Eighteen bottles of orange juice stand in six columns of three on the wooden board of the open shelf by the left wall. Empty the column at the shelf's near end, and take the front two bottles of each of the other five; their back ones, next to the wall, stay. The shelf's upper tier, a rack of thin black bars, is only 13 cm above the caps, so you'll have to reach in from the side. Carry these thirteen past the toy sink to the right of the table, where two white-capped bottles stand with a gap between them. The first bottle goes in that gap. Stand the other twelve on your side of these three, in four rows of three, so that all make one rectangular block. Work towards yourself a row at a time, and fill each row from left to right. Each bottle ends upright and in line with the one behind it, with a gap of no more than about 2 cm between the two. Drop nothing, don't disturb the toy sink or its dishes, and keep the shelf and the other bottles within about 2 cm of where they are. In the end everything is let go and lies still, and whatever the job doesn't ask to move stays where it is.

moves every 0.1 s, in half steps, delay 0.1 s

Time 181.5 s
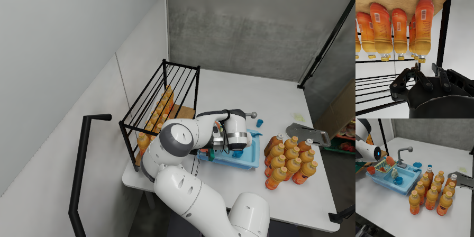C549 R492712390401513502498501400052e489638328

R436504507e469498461
R458504506
R471504506
R480504507
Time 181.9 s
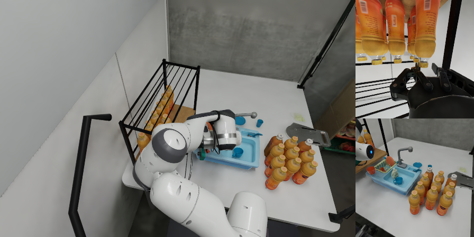C549 R484713390401514501499502400052e485637323

R484504509
R485502507
R491502508e495504494
R495502507e495506497
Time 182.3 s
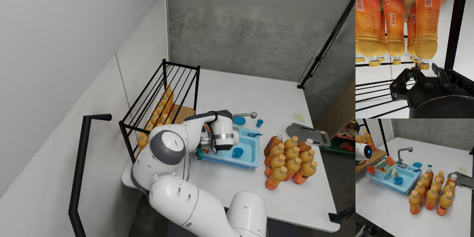C549 R482713390401514501499501400052e484637322

R500504506
R501506504
R503506503
R503506503
